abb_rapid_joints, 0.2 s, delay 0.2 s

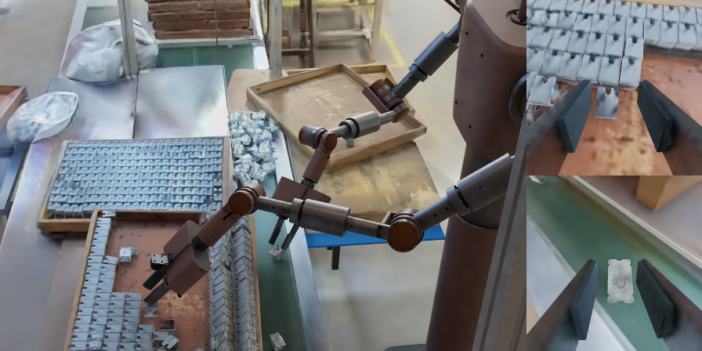R joints 129 -93 -128 -65 34 52 -16, 548 48 29, 49 56 -67, 75 -66 0, 31. L joints -143 -92 123 -43 1 54 -38, 852 325 153, 68 7 -73, 11 -99 0, 38. Camera 705 1507 1312, -6 -80 -59, -100 8 0
T_ROB_R: MoveAbsJ [129.4,-92.9,-128.0,-65.2,33.7,51.9,-16.4], vmax, fine, tool0;
T_ROB_R: g_MoveTo 31.2;
T_ROB_L: MoveAbsJ [-142.5,-92.5,123.1,-43.0,0.6,54.3,-37.9], vmax, fine, tool0;
T_ROB_L: g_MoveTo 38.5;

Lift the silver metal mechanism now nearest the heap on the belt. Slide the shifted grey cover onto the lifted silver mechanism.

T_ROB_L: MoveAbsJ [-129.9,-85.5,125.7,-68.5,5.9,61.6,-43.3], vmax, fine, tool0;
T_ROB_L: g_MoveTo 56.4;
